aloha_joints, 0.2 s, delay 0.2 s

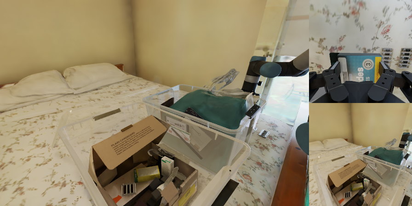R joints -226 -74 116 -130 -86 44, 457 -251 137, 2 8 -100, -100 -1 -2, 70. Camera 187 765 561, 68 -60 -42, -67 -74 -1
[-3.939, -1.287, 2.026, -2.269, -1.499, 0.760, 0.82]

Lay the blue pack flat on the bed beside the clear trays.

[-3.921, -1.077, 2.090, -2.539, -1.498, 0.779, 0.81]
